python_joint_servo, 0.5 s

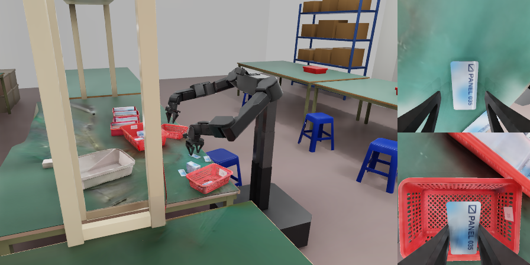R joints -40 61 45 -77 -62 40 59, 453 -396 113, 27 26 -93, 75 -66 3, 34. L joints 61 -20 -92 86 64 5 -73, 411 22 27, 3 -6 -100, -91 -43 0, 57. Camera 982 1690 807, -32 -88 -34, -94 34 0
right.servo_j([-0.698, 1.069, 0.777, -1.345, -1.083, 0.699, 1.038])
right.gripper.move(0.034)
left.servo_j([1.059, -0.341, -1.613, 1.502, 1.117, 0.091, -1.267])
left.gripper.move(0.057)

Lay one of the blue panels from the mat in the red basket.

right.servo_j([-0.650, 1.026, 0.799, -1.272, -0.987, 0.708, 0.922])
right.gripper.move(0.024)
left.servo_j([1.072, -0.325, -1.667, 1.482, 1.140, 0.105, -1.227])
left.gripper.move(0.058)
